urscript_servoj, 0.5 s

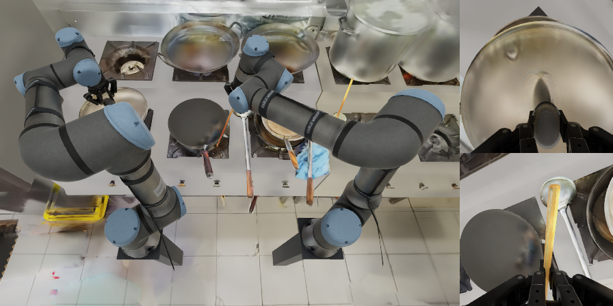R joints -46 -103 -95 -62 94 63, 525 -16 241, 8 17 -98, -32 -93 -19, 8. L joints -58 -96 -100 -74 90 -17, 514 521 239, -1 0 -100, 75 -67 0, 35. Camera -173 32 1069, 48 -2 -88, 0 -100 2
servoj([-0.7998, -1.8030, -1.6537, -1.0743, 1.6365, 1.0974]) # right
rq_move(232) # right
servoj([-1.0176, -1.6810, -1.7415, -1.2951, 1.5760, -0.2971]) # left
rq_move(154) # left

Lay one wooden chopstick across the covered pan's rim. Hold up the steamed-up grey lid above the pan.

servoj([-0.8498, -2.2332, -1.3174, -1.2638, 2.0214, 1.3203]) # right
rq_move(255) # right
servoj([-1.0193, -1.6790, -1.7422, -1.2943, 1.5774, -0.2989]) # left
rq_move(254) # left
